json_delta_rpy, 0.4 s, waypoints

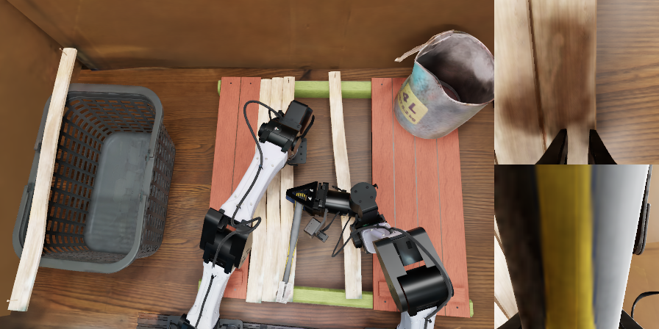R 348 31 119, 18 98 -7, 12 5 99, 36. L 466 42 66, 13 -2 -99, -3 -100 2, 13. Camera 156 7 1128, 26 13 -96, 4 -99 -13

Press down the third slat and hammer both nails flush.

{"right": {"position": {"x": -0.4, "y": 0.1, "z": 0.0}, "rotation": {"roll": 0.0, "pitch": 0.0, "yaw": 0.1}, "grip": 0.00}, "left": {"position": {"x": -13.6, "y": 15.4, "z": 17.8}, "rotation": {"roll": 1.1, "pitch": 2.4, "yaw": -0.5}, "grip": 0.12}}
